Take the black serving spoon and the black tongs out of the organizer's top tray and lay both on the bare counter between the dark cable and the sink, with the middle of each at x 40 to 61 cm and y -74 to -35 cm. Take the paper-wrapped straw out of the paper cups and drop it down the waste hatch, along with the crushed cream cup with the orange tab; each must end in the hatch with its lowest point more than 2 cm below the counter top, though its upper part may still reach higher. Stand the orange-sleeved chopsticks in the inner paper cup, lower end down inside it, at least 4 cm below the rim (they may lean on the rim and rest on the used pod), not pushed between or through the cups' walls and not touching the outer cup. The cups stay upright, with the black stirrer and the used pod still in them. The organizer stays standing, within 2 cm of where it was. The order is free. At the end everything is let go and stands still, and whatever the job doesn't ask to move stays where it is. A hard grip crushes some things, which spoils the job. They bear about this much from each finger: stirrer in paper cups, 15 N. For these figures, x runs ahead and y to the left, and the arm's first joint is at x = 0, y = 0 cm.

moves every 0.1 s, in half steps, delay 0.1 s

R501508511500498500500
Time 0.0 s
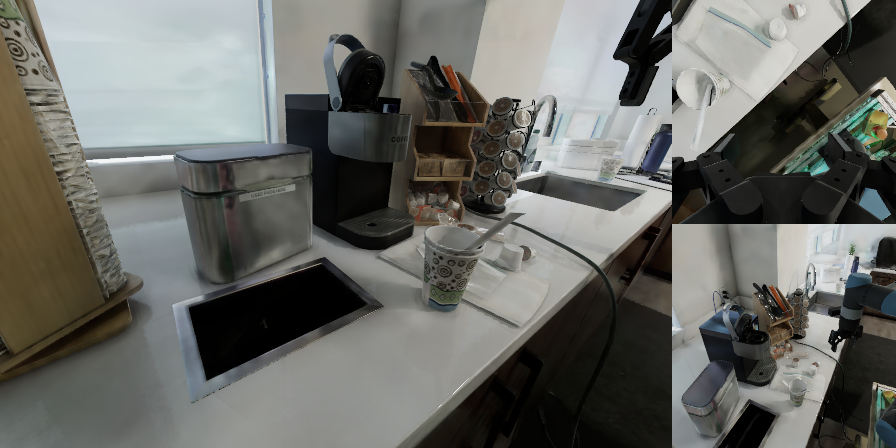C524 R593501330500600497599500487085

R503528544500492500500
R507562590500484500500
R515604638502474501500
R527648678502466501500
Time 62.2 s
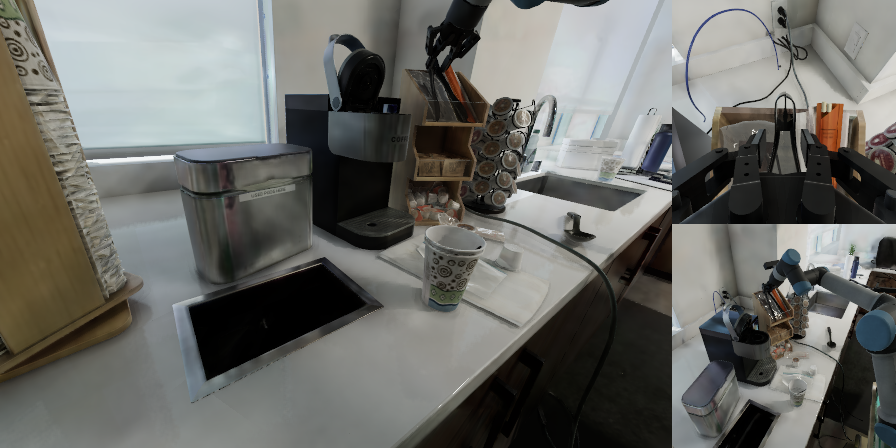C524 R567477459487574566598501518034

R501504508
R502504507
R502504507
R501502506
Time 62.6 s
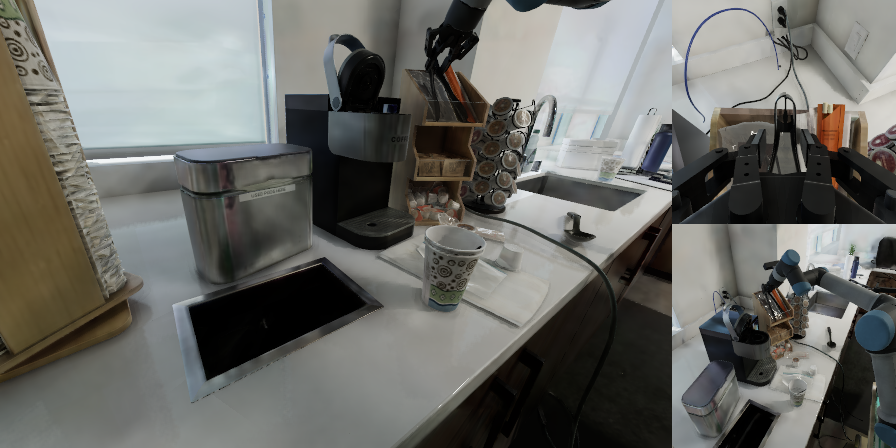C524 R567478460487574566598501518034

R502500504
R502500504
hold
hold
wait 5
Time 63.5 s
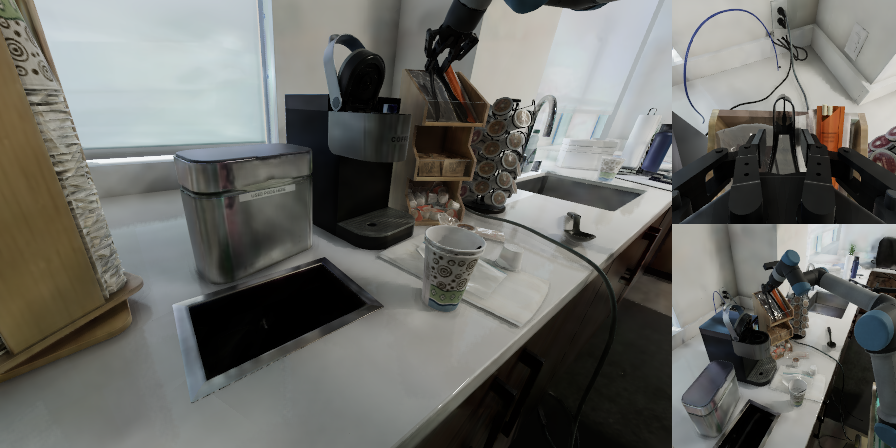C524 R567478460487574566598501518034

hold
R500500500500500500465
R500500500500500500465
R500500500500500500465
hold
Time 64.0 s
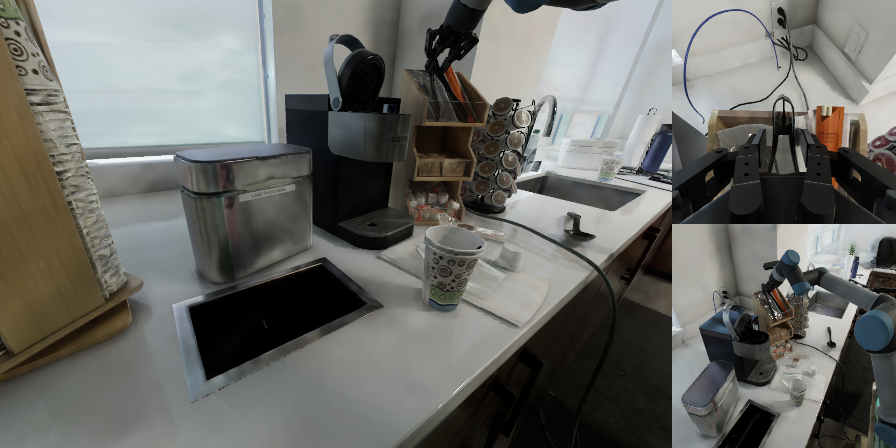C524 R567478461487574567598501518028

R500500500500500500479
R501500498500500500481
R501500498500500500481
R501500498500500500481
R500488497
R501476496
R501464496
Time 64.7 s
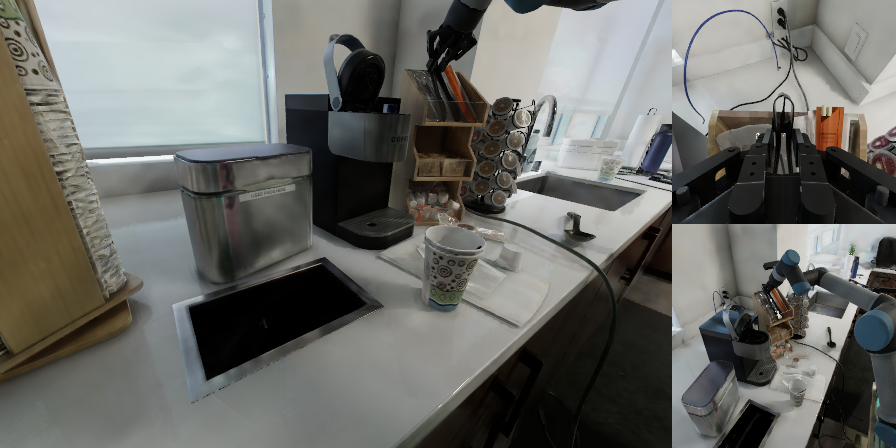C524 R567478461487574567598501518019

R501456493
R501450493
R501452493
R501450493
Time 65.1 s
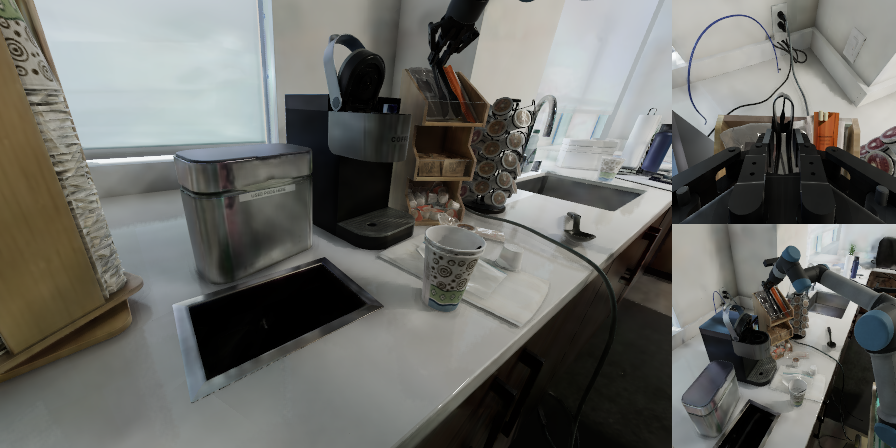C524 R568473460487574567598501518017

R499450494500500500485
R499450494500500500485
R499450494500500500485
R499450494
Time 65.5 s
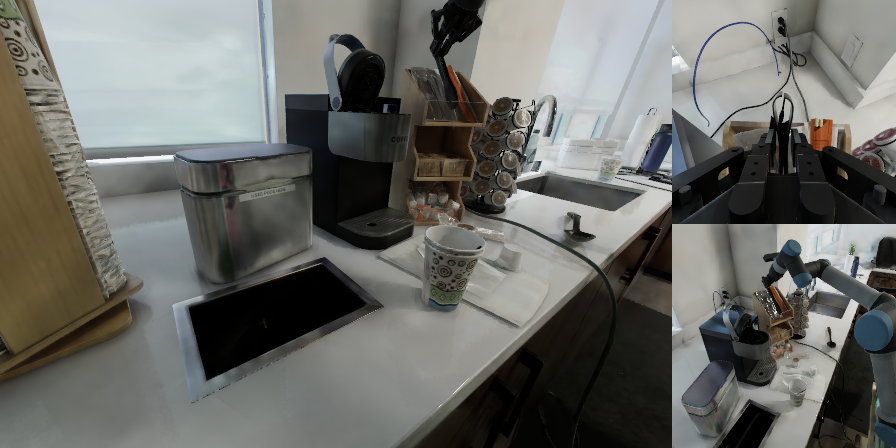C524 R568468459487573567598501518015

R499452494
R501464496
R500476497
R498486499
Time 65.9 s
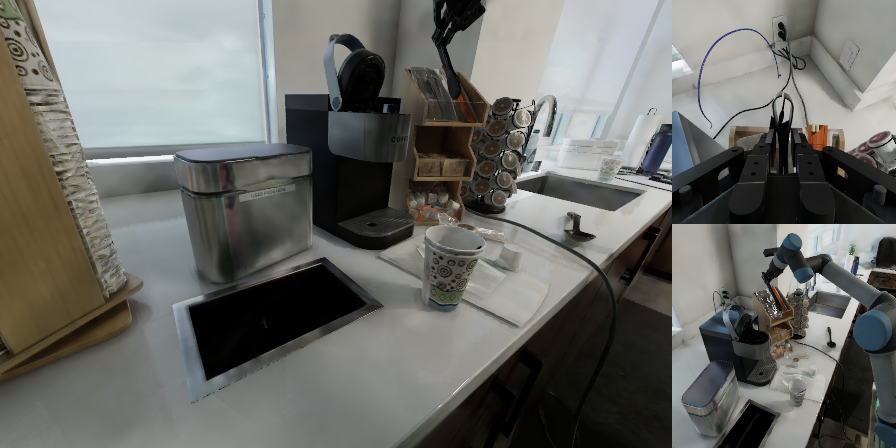C524 R568462459487573567598501518015

R498494499
hold
hold
hold
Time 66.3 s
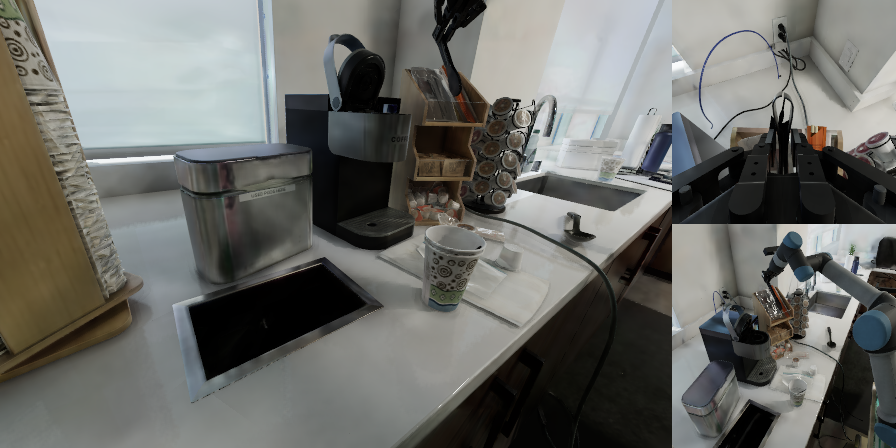C524 R568460458487573567598501518015

hold
R527500498497502500490
R600500490489508501490
R702498472478516502490
R805494436465524505490
R768492438471522505490
R700492445479516504490
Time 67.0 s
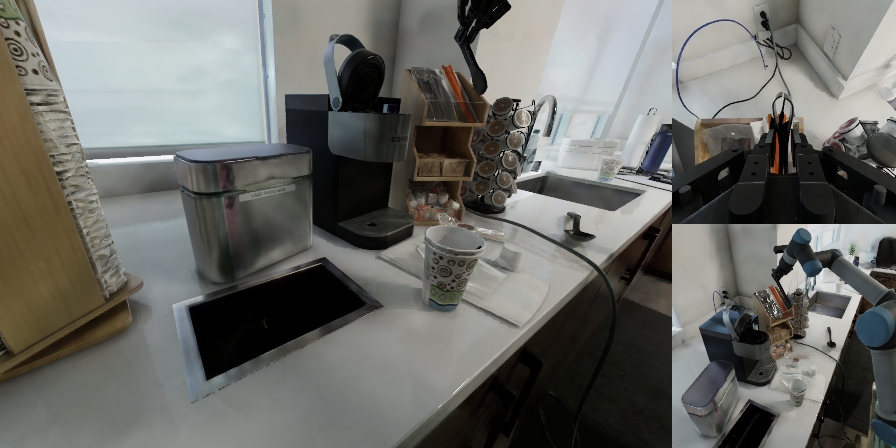C524 R588461456490579561599503513015

R728492414474520507490
R764492375469526513490
R724492387473524512490
R739492358471528517490
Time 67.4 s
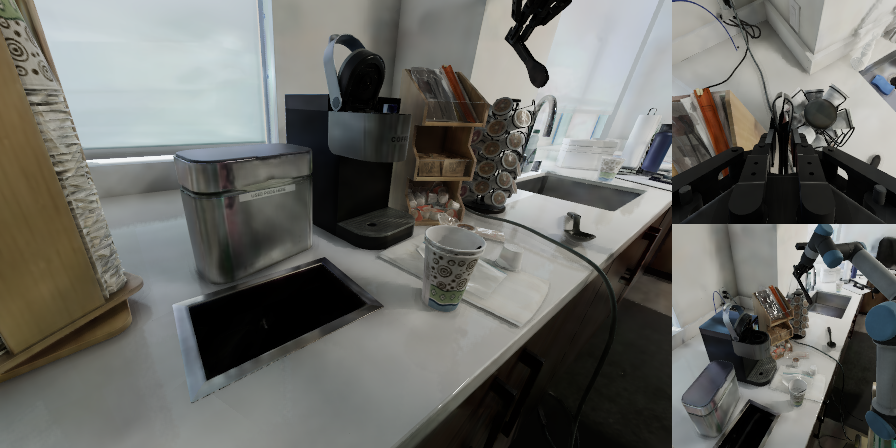C524 R617461447493585552600506503015

R668492389479520514490
R659494381480520515490
R624494397484516513490
R588494422490512510490
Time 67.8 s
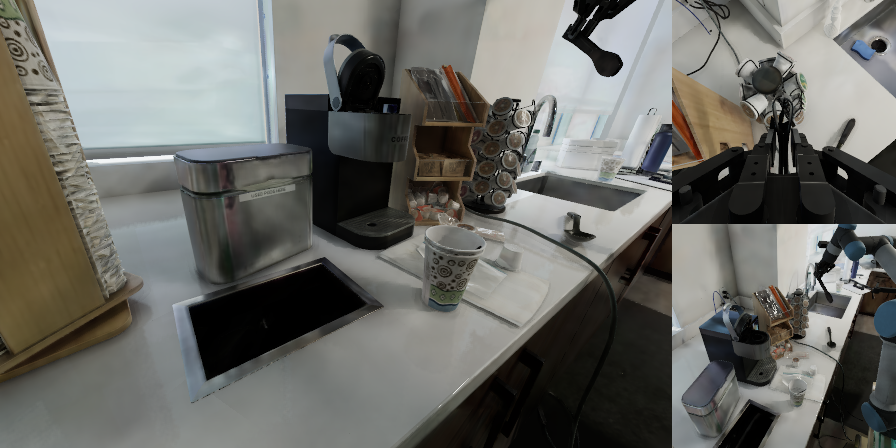C524 R641460433492590543599512493015

R555494447494508508490
R528494468497504503490
R514496483
R506496489
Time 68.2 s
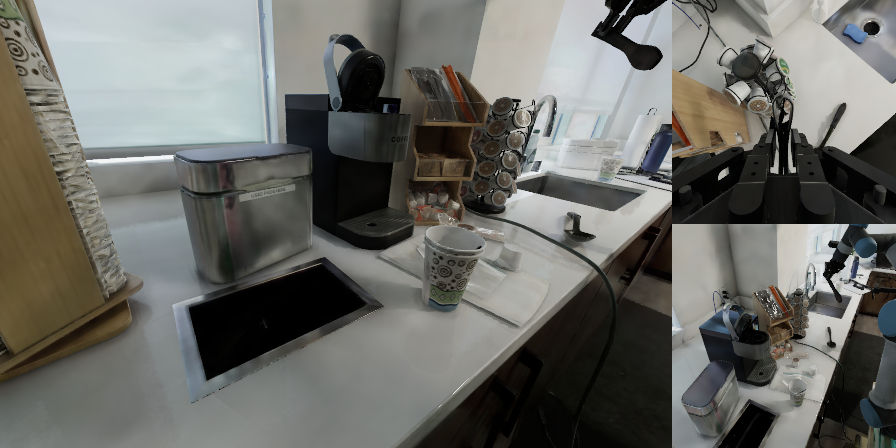C524 R649460426491591540598515488015

R502496491
R501496493
R498496496
R498498499
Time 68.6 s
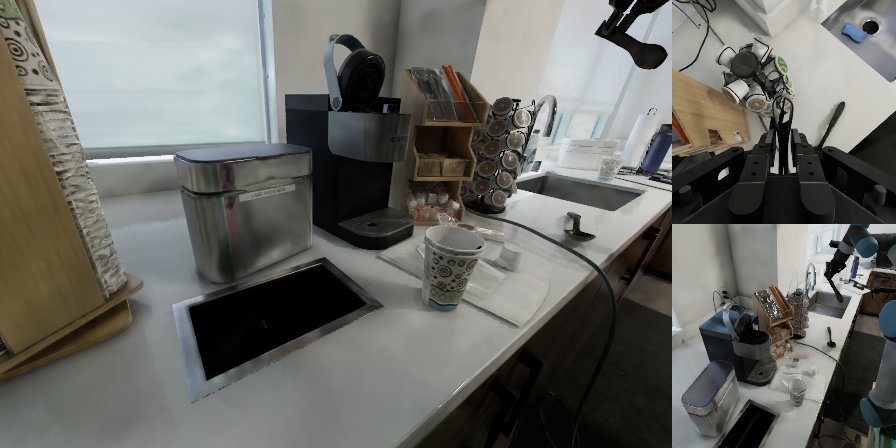C524 R650460425491591540598515488015

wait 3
R507520516496504502490
R526576554489510504490
R554660605476522504490
R580762653462532506490
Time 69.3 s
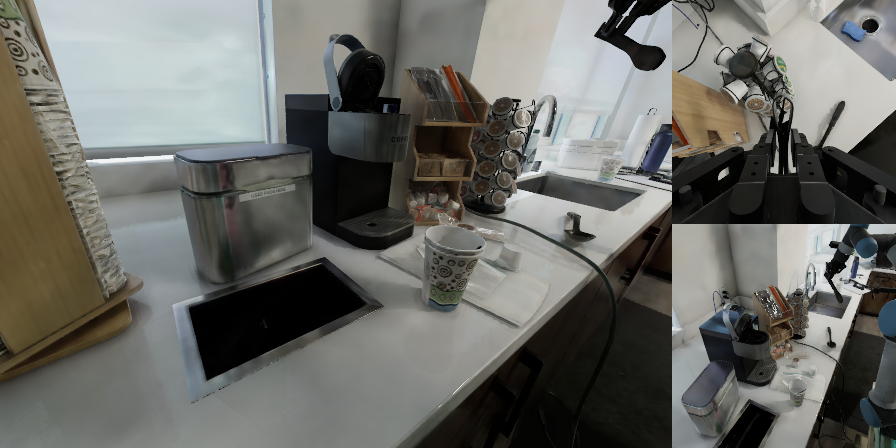C524 R651462427491592539598516486015

R569734635468528505490
R551682600475522503490
R556738609469526503490
R543686581476520501490
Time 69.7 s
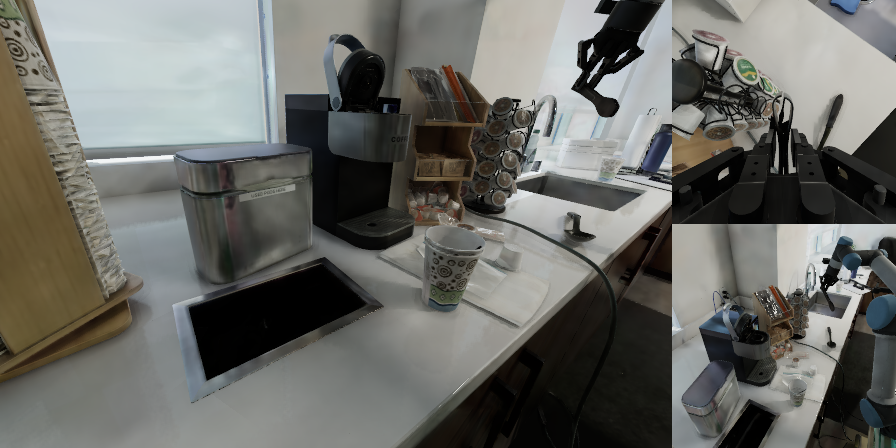C524 R659488442493596528595515473015

R556780603464530500490
R544726579472524500490
R549800586463530498490
R535734562473522499490
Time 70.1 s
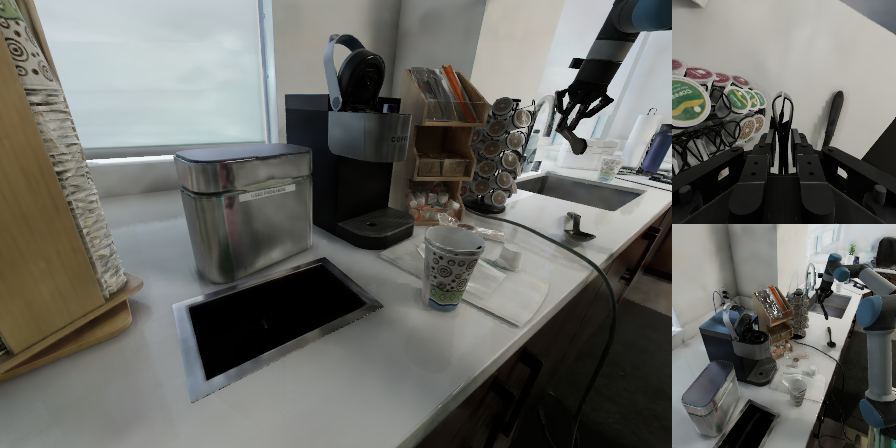C524 R664512452494598518592512463015

R538782558467526497490
R526714541477518497490
R524730534475520496490
R517696524478516495490
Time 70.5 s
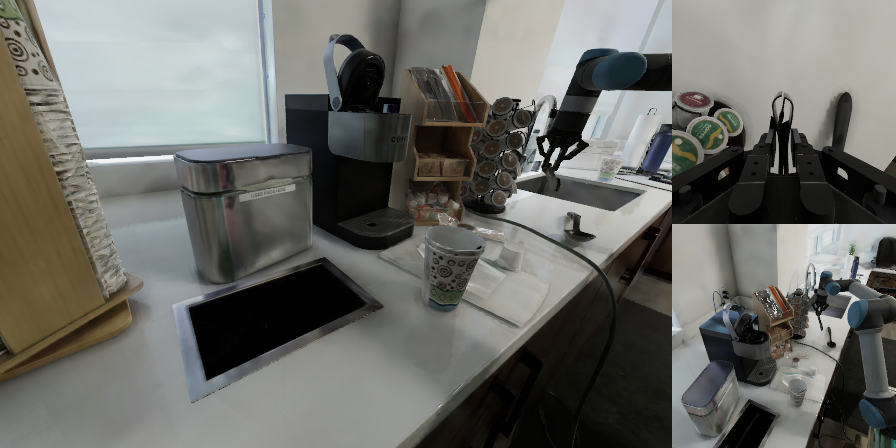C524 R669545460496600505587506452015

R513648516484512497490
R507598511488508498490
R503558505494504498490
R502532504
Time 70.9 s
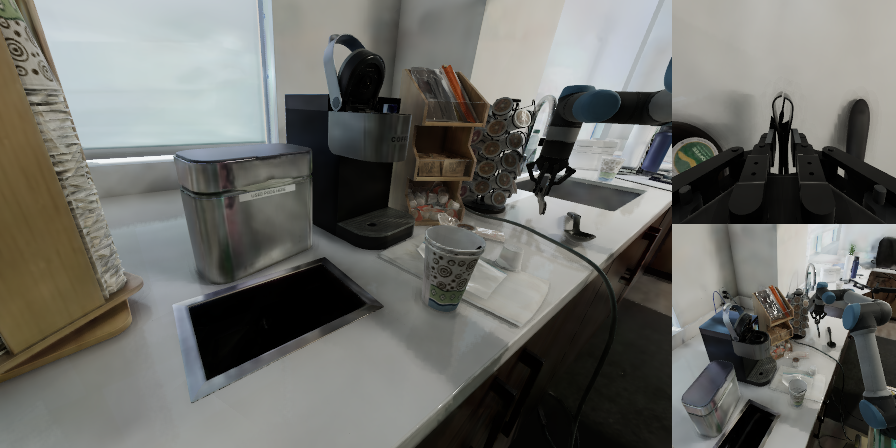C524 R671564462498600498585501447015

R500518503
R499512502
R499510502
R497508500
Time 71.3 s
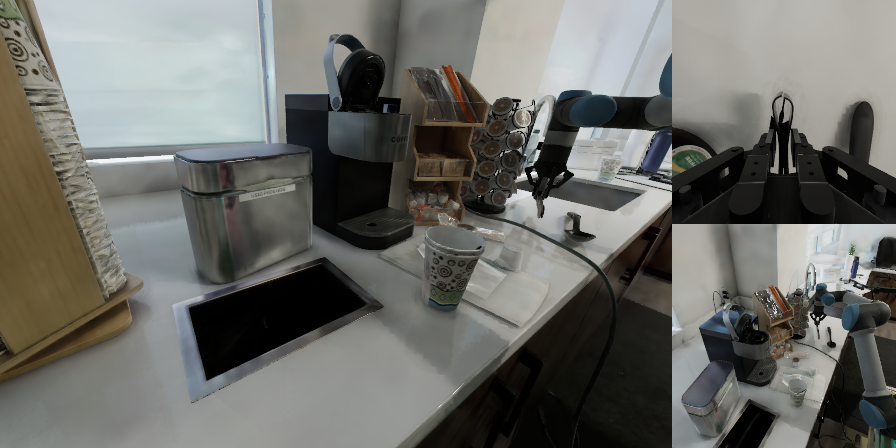C524 R671566462498600497584500446015

R499504502
hold
hold
hold
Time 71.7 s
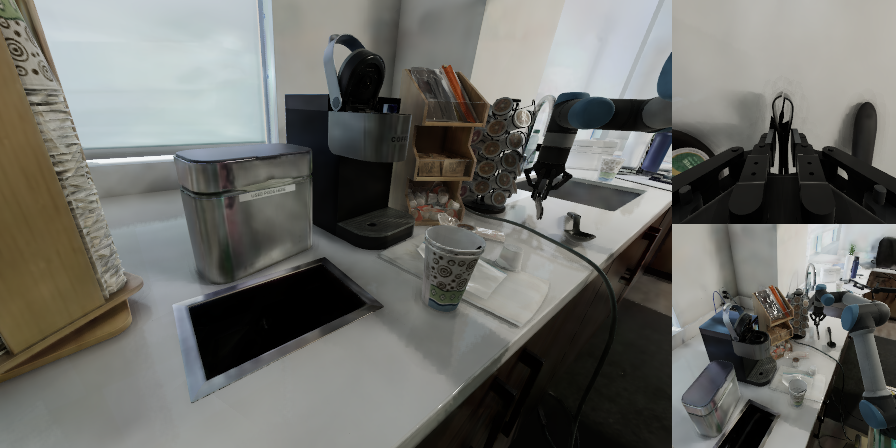C524 R671567462498600497584500446015

R500496500
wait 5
R500500500
R500504500
R500508500
R500510500
R501512498
R501514498
R501514498
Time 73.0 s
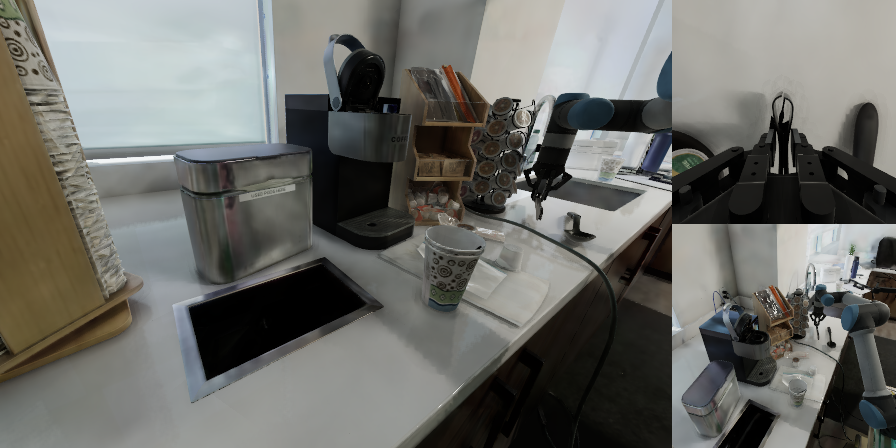C524 R671568462498600497584500446015

R501514498
R500514500
R500514500
R500516500
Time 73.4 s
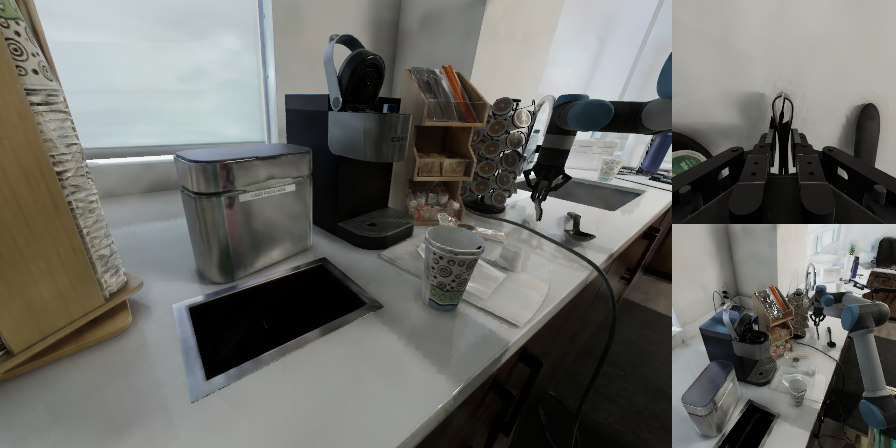C524 R671568462499600497584500446015

R501518498
R501518498
R500518497
R500518497
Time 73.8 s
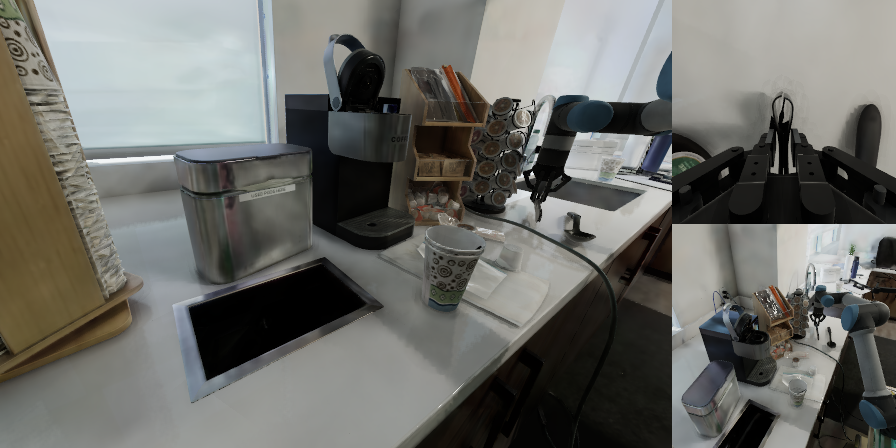C524 R671569463499600497584500446015

R500520497
R501518498
R501516498
R501514498
